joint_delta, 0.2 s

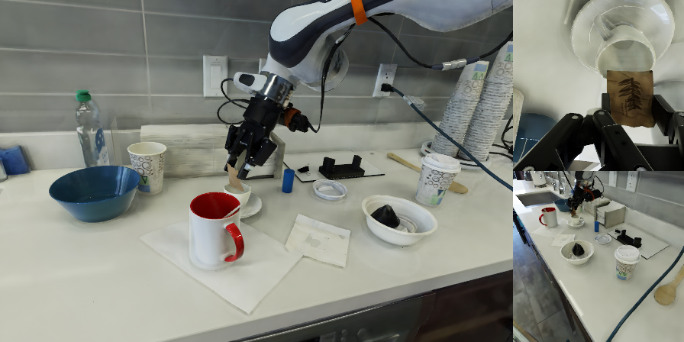R joints -27 41 38 -92 6 126 -90, 685 151 106, -3 49 -87, -100 -1 3, 41. Camera 217 506 395, 67 -60 -44, -64 -77 8

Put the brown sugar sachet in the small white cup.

R506502490483489533494460
